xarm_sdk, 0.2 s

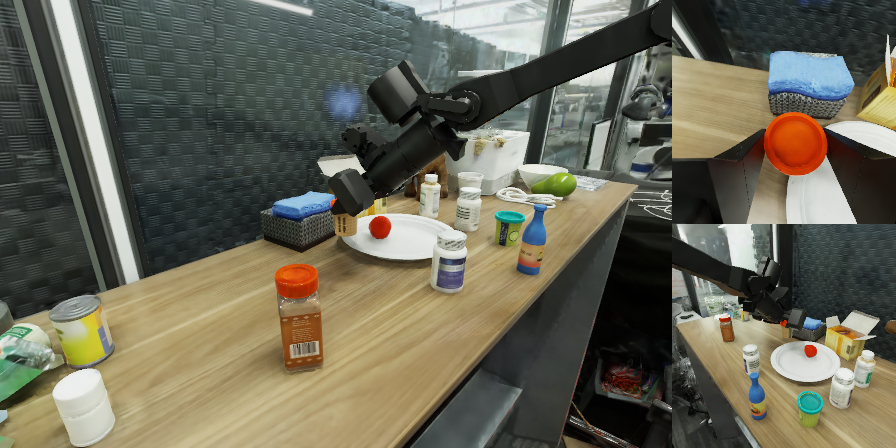R 607 164 97, 74 19 -65, 24 -97 0, 46. Camera 214 554 277, 68 -64 -36, -69 -72 -2
arm.set_servo_cartesian([607.3, 163.7, 96.7, -179.6, -49.4, 13.7])
arm.set_gripper_position(459)

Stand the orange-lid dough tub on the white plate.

arm.set_servo_cartesian([584.7, 103.6, 103.6, -179.2, -49.2, 3.4])
arm.set_gripper_position(399)
